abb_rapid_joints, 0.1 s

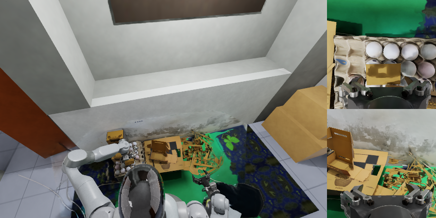R joints -110 77 74 137 15 -35 -42, 307 -338 394, 80 20 -57, 27 -96 3, 97. L joints 140 46 -76 -92 15 -21 50, 467 257 261, 3 3 -100, -28 96 2, 96. Camera -56 -60 1543, 68 -1 -74, -3 -100 0
T_ROB_R: MoveAbsJ [-109.7,77.3,73.8,137.0,15.2,-34.9,-41.9], vmax, fine, tool0;
T_ROB_R: g_MoveTo 96.6;
T_ROB_L: MoveAbsJ [139.8,45.8,-75.9,-92.0,14.7,-20.9,50.0], vmax, fine, tool0;
T_ROB_L: g_MoveTo 96.0;

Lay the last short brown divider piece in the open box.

T_ROB_L: MoveAbsJ [142.6,47.4,-75.8,-89.2,15.2,-20.6,48.4], vmax, fine, tool0;
T_ROB_L: g_MoveTo 96.6;
